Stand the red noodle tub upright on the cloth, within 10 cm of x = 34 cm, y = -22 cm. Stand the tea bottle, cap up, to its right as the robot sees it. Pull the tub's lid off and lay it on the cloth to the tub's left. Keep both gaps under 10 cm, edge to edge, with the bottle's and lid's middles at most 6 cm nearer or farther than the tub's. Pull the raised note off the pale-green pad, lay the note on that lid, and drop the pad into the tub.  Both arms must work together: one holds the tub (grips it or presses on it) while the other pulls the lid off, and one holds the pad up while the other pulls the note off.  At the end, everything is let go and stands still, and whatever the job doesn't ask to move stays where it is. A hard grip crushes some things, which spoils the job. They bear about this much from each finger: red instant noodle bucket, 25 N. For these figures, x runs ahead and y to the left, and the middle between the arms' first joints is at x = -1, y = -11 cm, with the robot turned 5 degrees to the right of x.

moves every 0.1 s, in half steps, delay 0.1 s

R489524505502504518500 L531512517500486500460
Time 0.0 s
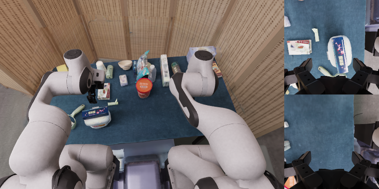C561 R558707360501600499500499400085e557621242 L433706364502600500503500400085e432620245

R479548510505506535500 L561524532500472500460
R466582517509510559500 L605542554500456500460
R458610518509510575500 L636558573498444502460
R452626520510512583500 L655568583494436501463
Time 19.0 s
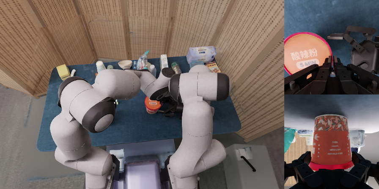C561 R526757373405519526473500404085e550634332 L529748372500600500596500473004e452621310

hold
L500498502500500500516
L500498502500500500516
L500498502500500500515
L500498500498500500505
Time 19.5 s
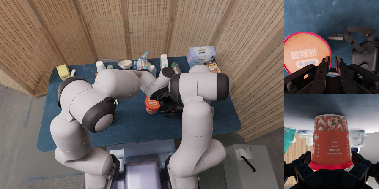C561 R526757373405519526473499404085e550634332 L529748373500600500596500473017e452621310

hold
hold
hold
hold
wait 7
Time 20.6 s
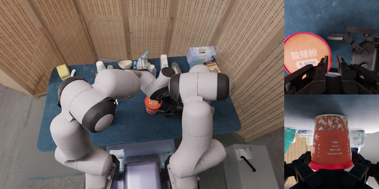C561 R526757374405519526473500404085e550634332 L529748373500600500596500474020e452621310

hold
hold
hold
L500500500500500500480
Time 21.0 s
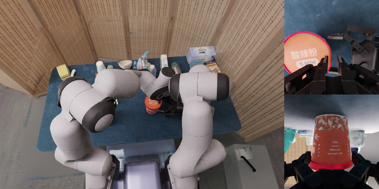C561 R526757374405519526473500404085e550634332 L529748373500600500596500473020e452621310

L500500498500500500480
L502500498500500500484
L502500498500500500494
hold
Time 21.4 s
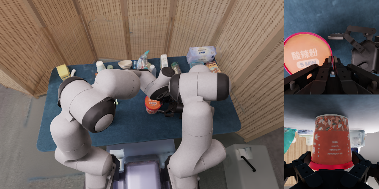C561 R526757374405519526473500404085e550634332 L529748373500600499596500473004e452621310

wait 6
R494500501
R487500505
R483500506
R481500506
R480502504 L510500497
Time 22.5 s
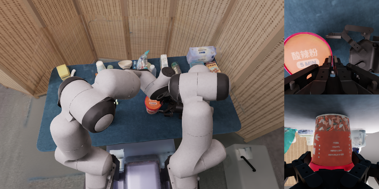C561 R524758374406519527472499404085e550634332 L529748373500600499596500473004e452621310

R480504504 L518500496
R480508504 L525496494
R481512506 L531494491
R481516506 L533484489
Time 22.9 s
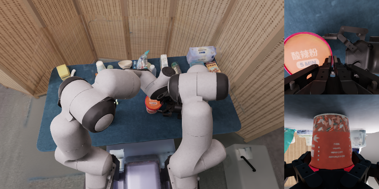C561 R522758375405518527473499404085e550634333 L529748373500600499596500473004e452621310

R481520508 L537476487
R481522506 L539468488
R483522506 L539464486
R484518505 L538466485
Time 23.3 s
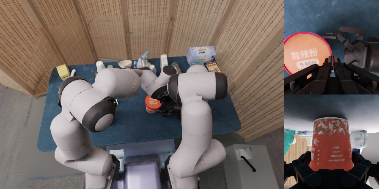C561 R522759375406519528471499404085e549635333 L530747373499600498596501473004e452621310

R484516505 L536468485
R484512505504496498500 L534470485
R484512505504494498500 L532470485
R484510505504494498500 L532468485
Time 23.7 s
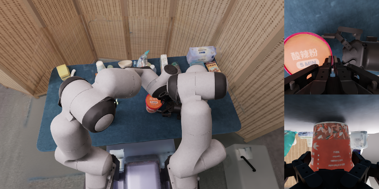C561 R522760375406519528471498404085e549635334 L530745373498600498596501473004e452621310

R484510503504494498500 L532466485
R486508501504494498500 L523464486
R490506499 L517464488
R494504497 L513464489
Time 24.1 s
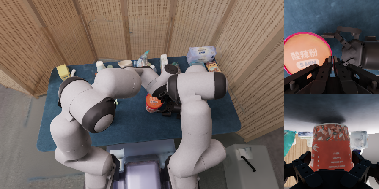C561 R522760376406519528472499404085e549636334 L531744373498600498596501473004e452621310

R494502497 L509470489
R500498496 L495480493
R507494495 L484486497
R509492493 L478490498
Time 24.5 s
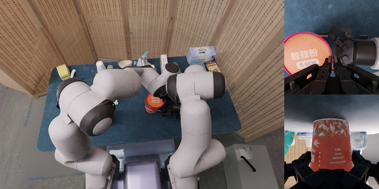C561 R521761376406519527473499404085e548636334 L533740372500600499596500474004e452620307

R509492493 L476490500
R509492493 L478492498
R509492493 L480494496
R509492493 L482496494
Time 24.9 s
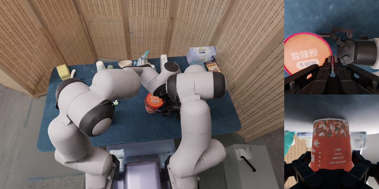C561 R521761376406519527473499404085e548636334 L532739373500600499597499474004e451620307

R509492493 L484496495
R505492490 L484498495
R501492492 L488498497
R497492494 L494498499
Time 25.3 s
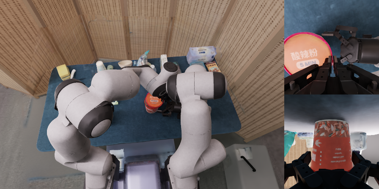C561 R522761376406520526473500404085e548636334 L530739373500600499596500473004e451619306

R494492495
R496494496
R498496498 L506502501
L506504501
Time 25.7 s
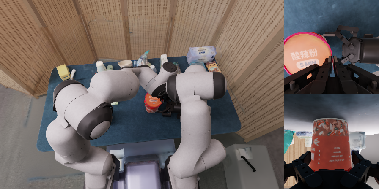C561 R522760375405519526474500403085e548636334 L529739372499600499596500473004e450619304

L506504501
L504502500
L504502502
L504502502
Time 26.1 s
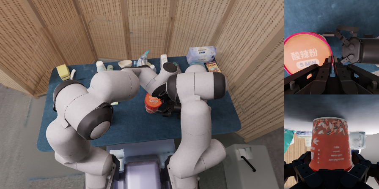C561 R522760375405519526474500404085e548635334 L529739372499600499596500473004e450619304

L504502502
R535494491494506495500 L471502491500514500496
R570488484491512493500 L437502482500530500496
R605476512476528480500 L384502469502548500496
R626464546463542470500 L343496461504562500496
R610452596453554462500 L311490454506570501496
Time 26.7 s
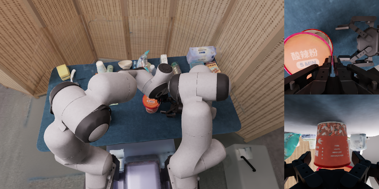C561 R532760374409527531467497406085e551632330 L522740370500600497590499457004e448617300

R582440632450558459500 L298486451508572501496
R558436654450562459500 L304500452508574501496
R549440667449564461500 L314516451508576499496
R552458674450566459500 L345560456508576499496
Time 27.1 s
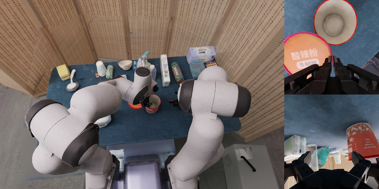C561 R548754392429556544441487421085e555621313 L495741364500600497569498427004e442613284

R562480674448566457500 L375598460506576501496
R568510675446564455500 L413630468504570500496
R570534673446562453500e397572615 L438648476502566502496
R554546634459548462500e410570608 L467614487500546502496
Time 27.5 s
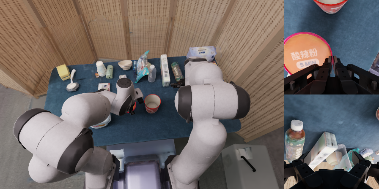C561 R557747415456578545417484446085e550620310 L476753359501600501538501407004e439613280

R554564634461548462500 L480596496496534502496
R562572638459550460500 L488580503498530502496
R562564632463548462500 L491554509500522502496
R553556623471540467500 L495536508498514500496
